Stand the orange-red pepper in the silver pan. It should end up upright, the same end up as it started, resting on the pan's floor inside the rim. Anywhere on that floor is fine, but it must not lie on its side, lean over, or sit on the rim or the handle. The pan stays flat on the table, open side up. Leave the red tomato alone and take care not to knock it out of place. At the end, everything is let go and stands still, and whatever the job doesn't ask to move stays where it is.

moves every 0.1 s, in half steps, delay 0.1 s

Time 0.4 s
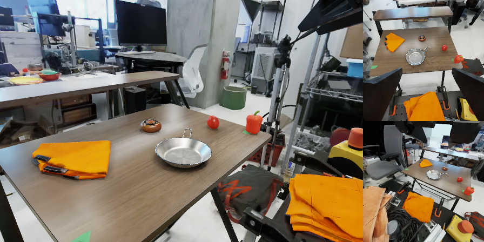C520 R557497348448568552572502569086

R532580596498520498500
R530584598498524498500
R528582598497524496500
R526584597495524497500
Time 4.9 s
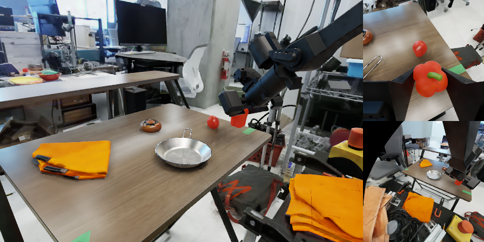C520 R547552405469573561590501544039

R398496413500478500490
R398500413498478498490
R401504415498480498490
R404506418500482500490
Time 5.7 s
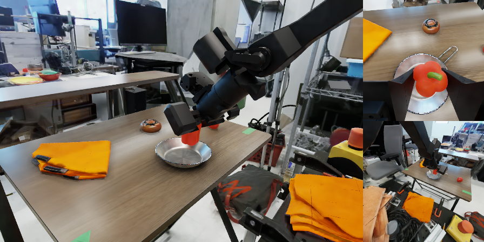C520 R510552373455573551576500566039

R490502492
hold
hold
hold
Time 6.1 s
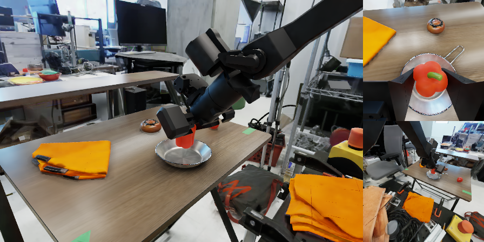C520 R506553370455573551575500566039

hold
R498506502
R497512505
R497524507
R496528509
R495528507
R497526505
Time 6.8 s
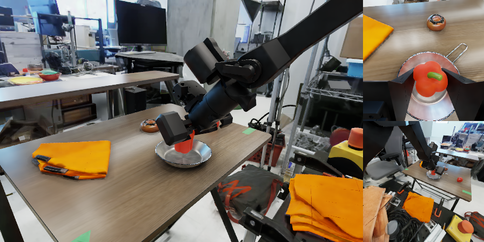C520 R506557371455573551576500565039

R498522502
R500520498
R500514498
R500510498
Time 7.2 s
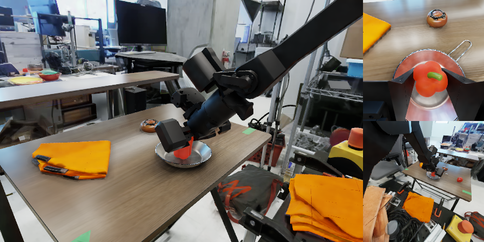C520 R506561372455573551576500565039

R500506500
hold
hold
hold
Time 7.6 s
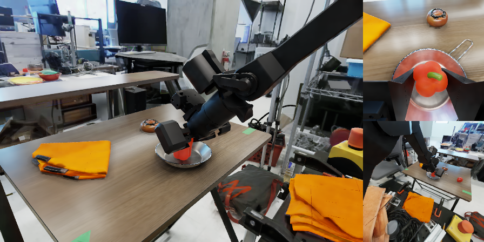C520 R505562372455573552576500565039

R502504500
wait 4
R500500500500500502540
R500500498500500500540
R500500500500498500540
R500496502500500500524
R503484493
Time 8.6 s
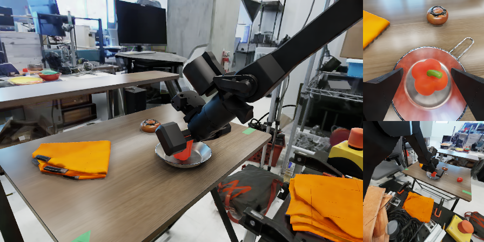C520 R506563372455574551576500566083

R510478486
R520456478
R526438473
R524422475
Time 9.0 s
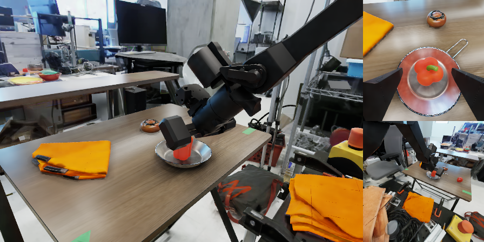C520 R508556369455573551575500566085

R520420478
R514440485
R509458492
R504482497
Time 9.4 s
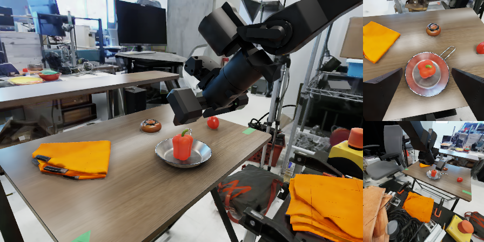C520 R511542365455573551575500566085

R502492500
hold
hold
hold
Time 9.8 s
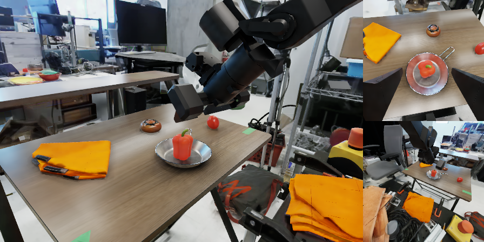C520 R512541365455573551575500566085

hold
hold
hold
hold
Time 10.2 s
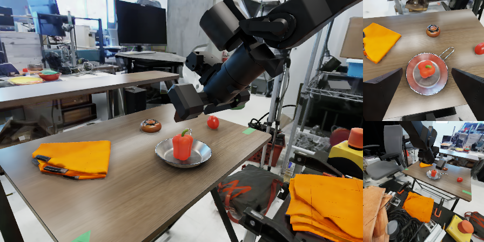C520 R512541365455573551575501566085

hold
hold
hold
hold
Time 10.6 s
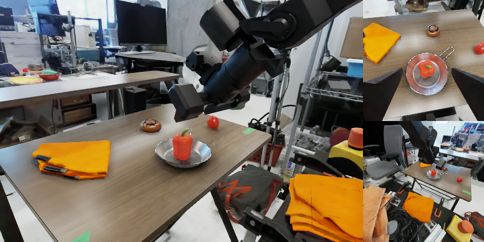C520 R512541365455573551575500566085

hold
hold
hold
hold
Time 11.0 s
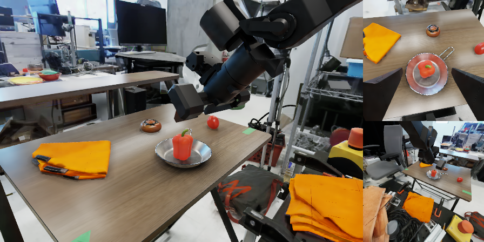C520 R512541365455573551575500566085

done
